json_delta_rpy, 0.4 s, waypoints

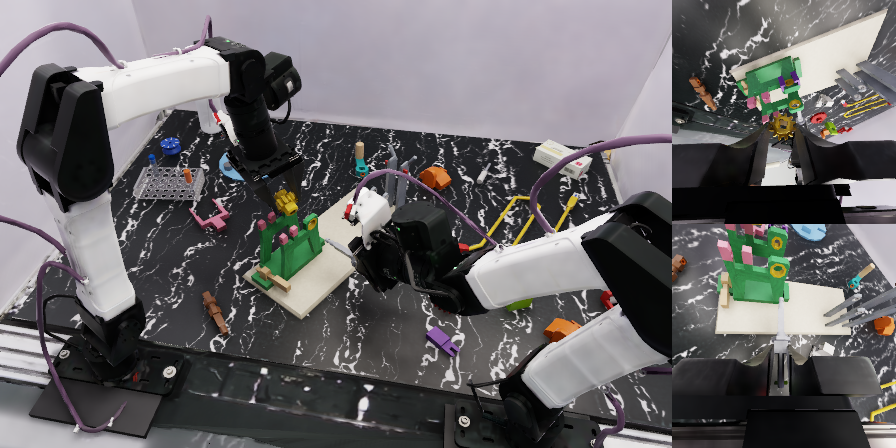R 223 -41 83, 57 69 -44, 82 -53 23, 20. L 269 105 161, 13 -13 -98, 69 -70 18, 39. Camera -351 -97 716, 71 13 -69, 18 -98 0

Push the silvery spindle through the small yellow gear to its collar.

{"right": {"position": {"x": 1.6, "y": 10.5, "z": 19.5}, "rotation": {"roll": 3.5, "pitch": -3.2, "yaw": 2.4}, "grip": 0.00}, "left": {"position": {"x": 21.2, "y": -14.6, "z": 10.1}, "rotation": {"roll": -10.9, "pitch": 17.7, "yaw": 8.7}, "grip": 0.00}}
